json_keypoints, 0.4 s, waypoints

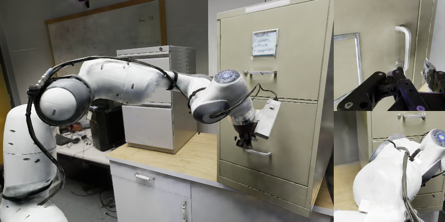R 595 -422 272, 60 -11 -79, -78 16 -61, 30. Camera -173 -556 591, 81 54 -23, 54 -84 -6
{"arm": {"points": [523.0, -409.1, 367.5, 614.6, -426.0, 287.8, 575.7, -418.2, 257.2]}}

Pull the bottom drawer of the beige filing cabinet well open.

{"arm": {"points": [559.6, -418.0, 316.0, 651.2, -436.3, 236.7, 612.6, -428.8, 206.0]}}
